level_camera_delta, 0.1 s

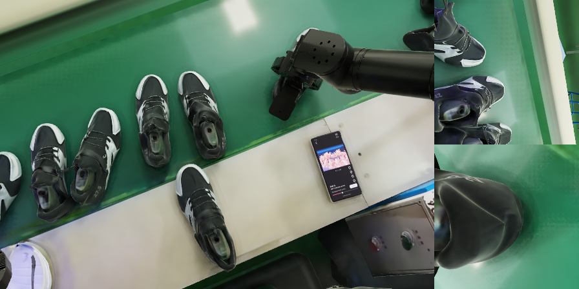R 205 969 428, 13 95 27, -89 -1 45, 77. L -447 778 -5, -2 56 83, 100 0 2, 94. Camera 943, 0 97 25, 100 0 0

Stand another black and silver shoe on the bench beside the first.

R500500500500500500459
